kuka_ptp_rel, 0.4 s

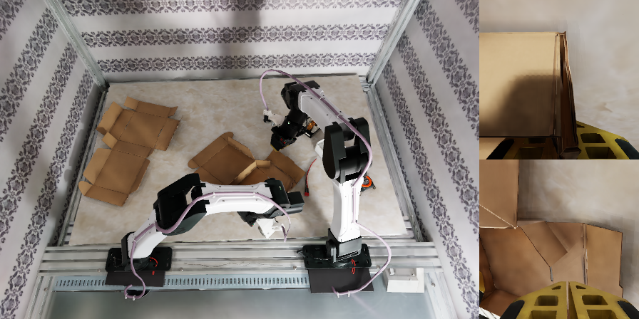R joints 14 122 100 -76 -24 -25, 346 -140 89, -22 36 -91, 57 -71 -42, 0. L joints -73 128 96 -73 -22 57, 151 -32 36, 32 32 -89, -70 72 1, 5. Camera -169 -28 936, 49 2 -87, -1 -100 -2

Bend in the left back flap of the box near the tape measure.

R: PTP_REL {A1 0.34, A2 2.19, A3 0.90, A4 1.24, A5 -0.45, A6 -1.92}
R: GRIP(0.5)
L: GRIP(0.0)
